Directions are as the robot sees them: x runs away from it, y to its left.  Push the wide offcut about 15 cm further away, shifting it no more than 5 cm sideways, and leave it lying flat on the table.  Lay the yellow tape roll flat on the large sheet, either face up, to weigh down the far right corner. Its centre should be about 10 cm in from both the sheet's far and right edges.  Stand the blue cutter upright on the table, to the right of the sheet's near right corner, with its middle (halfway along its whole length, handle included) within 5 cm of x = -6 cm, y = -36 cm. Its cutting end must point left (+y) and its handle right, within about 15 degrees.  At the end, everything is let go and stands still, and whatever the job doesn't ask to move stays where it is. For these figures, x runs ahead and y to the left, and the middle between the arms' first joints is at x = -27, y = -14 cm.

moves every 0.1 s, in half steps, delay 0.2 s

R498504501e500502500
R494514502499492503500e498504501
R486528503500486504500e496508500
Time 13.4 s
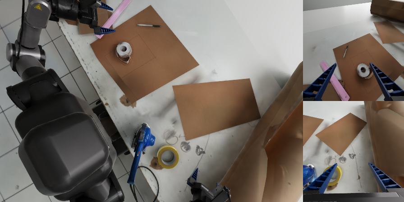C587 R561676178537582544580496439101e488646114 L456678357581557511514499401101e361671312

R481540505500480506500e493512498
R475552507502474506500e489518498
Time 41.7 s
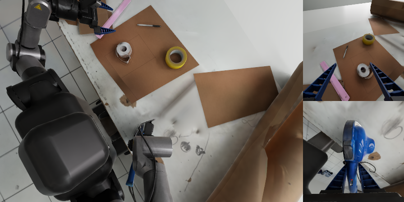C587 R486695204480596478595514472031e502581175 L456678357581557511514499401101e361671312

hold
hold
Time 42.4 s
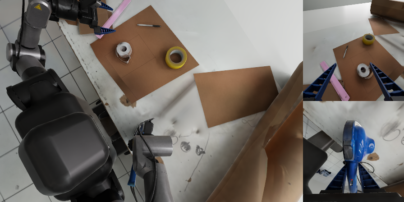C587 R487695205482596477597514482031e502582175 L456678357581557511514499401101e361671312

R524500506500466500490
R524500506500466500490
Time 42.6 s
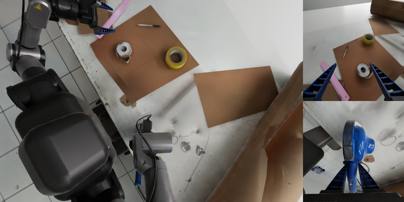C587 R490695205485596475599514495031e503582177 L456678357581557511514499401101e361671312

R524502506499466498490
R522502509499464498490
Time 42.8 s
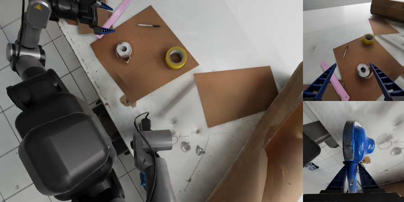C587 R492694206488596474599514507031e504583178 L456678357581557511514499401101e361671312

R522500509498464501490e515514507
R524500508500464500490e518516502
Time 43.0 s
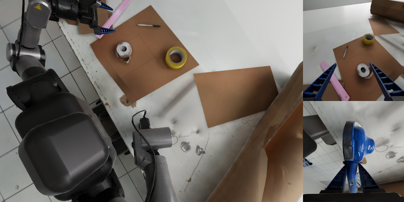C587 R495695207492596472597514520031e504583180 L456678357581557511514499401101e361671312

R522500509500466500490
R522500507500466500490
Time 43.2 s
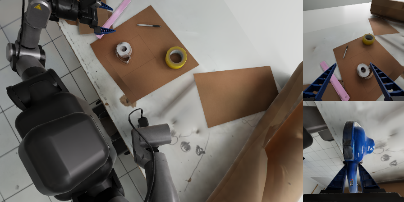C587 R497695207496596471594514532031e505584180 L456678357581557511514499401101e361671312

R522500507500464500490
R522500509500464500490
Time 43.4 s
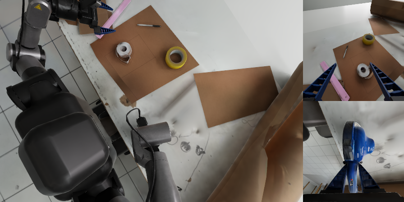C587 R499695208499596471589514544031e506585181 L456678357581557511514499401101e361671312

R515508505500480500490
R506518500e515516507
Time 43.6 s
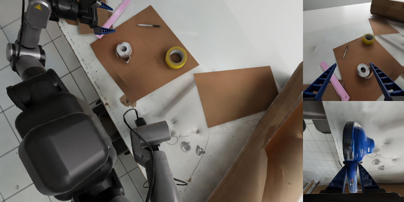C587 R501695209503596471582514555031e507585181 L456678357581557511514499401101e361671312

R502518499e517516506
R497516499
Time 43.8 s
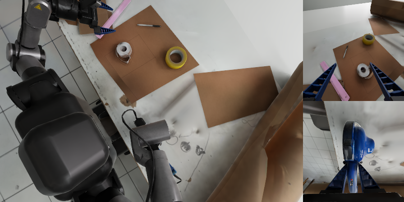C587 R502696209504596471582514556031e508587181 L456678357581557511514499401101e361671312

R500510500
R500508500
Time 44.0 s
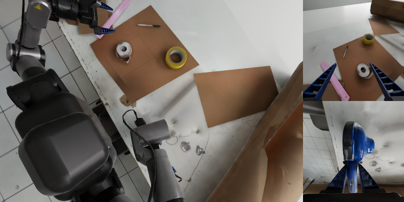C587 R502698209503596471582514556031e509588182 L456678357581557511514499401101e361671312

R501506497499498498525
R499504498499498498525
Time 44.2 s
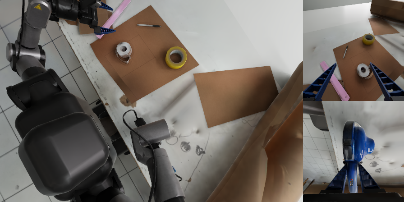C587 R502698209503596471581514556031e509588182 L456678357581557511514499401101e361671312

R499502498500500500522e506506498
R500500500500500500505e507506497
